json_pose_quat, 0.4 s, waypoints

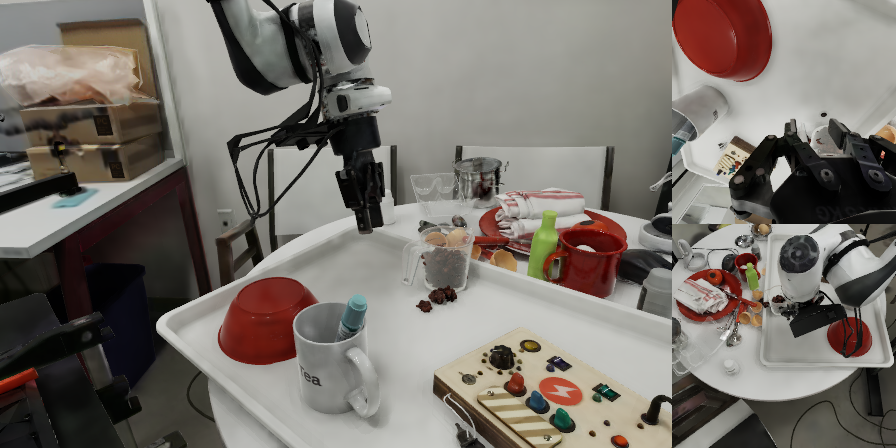R 616 111 114, -8 -28 -96, 90 40 -19, 43. Camera 159 -364 396, 58 72 -39, 76 -65 -6
{"arm": {"position": [0.616, 0.111, 0.114], "rotation": [0.043, 0.530, 0.835, -0.140], "gripper": 0.043}}

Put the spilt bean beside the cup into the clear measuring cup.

{"arm": {"position": [0.648, 0.091, 0.097], "rotation": [0.052, 0.624, 0.778, -0.060], "gripper": 0.036}}
